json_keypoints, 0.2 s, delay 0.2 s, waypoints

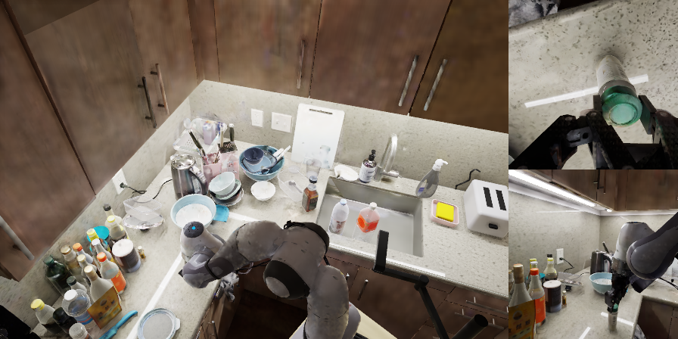R 573 91 106, 17 3 -98, -15 99 0, 41. Camera -111 442 1356, 51 -53 -68, -72 -69 0
{"arm": {"points": [552.0, 88.1, 224.5, 577.5, 61.1, 106.4, 568.2, 121.2, 106.4]}}

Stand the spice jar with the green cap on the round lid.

{"arm": {"points": [551.7, 87.8, 226.4, 574.3, 80.7, 108.3, 571.2, 101.1, 108.2]}}
